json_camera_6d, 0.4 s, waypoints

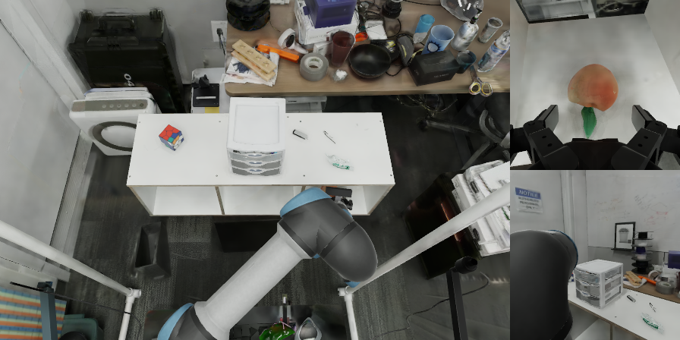R 306 112 1443, 8 -21 97, 99 11 -6, 85. Camera 1116, -1 -45 -89
{"arm": {"position": [0.306, 0.112, 1.443], "rotation": [0.096, -0.972, -0.214, 0.992, 0.112, -0.063], "gripper": 0.085}}

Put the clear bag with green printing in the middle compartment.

{"arm": {"position": [0.306, 0.115, 1.429], "rotation": [0.095, -0.972, -0.216, 0.992, 0.111, -0.064], "gripper": 0.060}}
